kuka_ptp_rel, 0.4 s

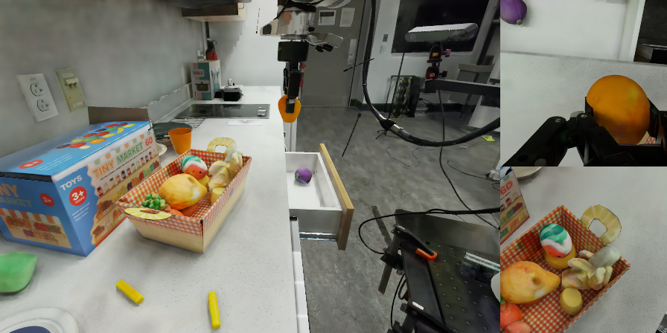R joints -16 4 -6 -113 4 116 -46, 531 -200 384, 0 7 -100, -38 92 6, 49. Camera 375 451 546, 34 -82 -46, -93 -38 -2

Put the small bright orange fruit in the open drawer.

PTP_REL {A1 -4.73, A2 6.11, A3 -3.71, A4 -0.41, A5 1.80, A6 5.77, A7 -9.73}
GRIP(9.0)
